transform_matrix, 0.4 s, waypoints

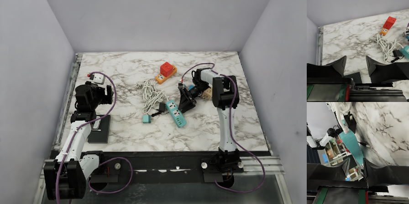R 306 -125 43, -41 78 -47, 8 -49 -87, 48. L 339 276 183, 91 -22 -35, -24 -97 0, 68. Camera -168 41 960, 49 -1 -87, -1 -100 0
right matrix: 0.907 0.078 -0.415 0.306 0.397 -0.488 0.777 -0.125 -0.142 -0.870 -0.473 0.043; gripper: 0.048
left matrix: 0.338 -0.237 0.911 0.339 -0.086 -0.971 -0.221 0.276 0.937 -0.003 -0.349 0.183; gripper: 0.068

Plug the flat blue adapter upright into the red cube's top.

right matrix: 0.987 0.009 -0.162 0.321 0.146 -0.475 0.868 -0.129 -0.069 -0.880 -0.470 0.101; gripper: 0.054
left matrix: 0.339 -0.239 0.910 0.339 -0.086 -0.971 -0.222 0.276 0.937 -0.003 -0.350 0.183
